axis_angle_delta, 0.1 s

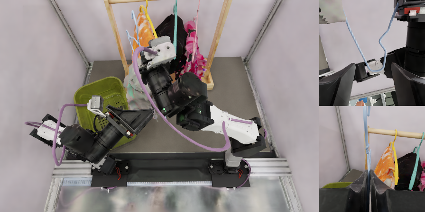R 203 71 613, 89 37 25, 39 -92 -2, 4. L 61 64 513, 74 -66 13, -27 -11 96, 64. Camera -175 11 973, 49 3 -87, 0 -100 -4

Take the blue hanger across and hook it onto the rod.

right position: 0.0 0.0 0.0; gripper: 0.0
left position: 1.3 -3.3 0.1; rotation: -0.55 0.31 0.77 0.7; gripper: 6.6
